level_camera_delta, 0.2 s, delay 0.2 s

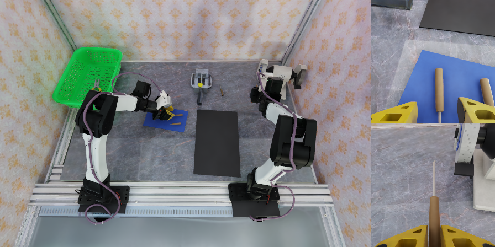R 329 799 625, 3 58 81, 100 1 -5, 8. L -74 891 569, 84 54 7, 9 -2 -100, 30. Camera 928, -1 87 49, 100 1 0

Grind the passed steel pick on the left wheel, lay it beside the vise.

R530518521504517498492 L500501502501499500501
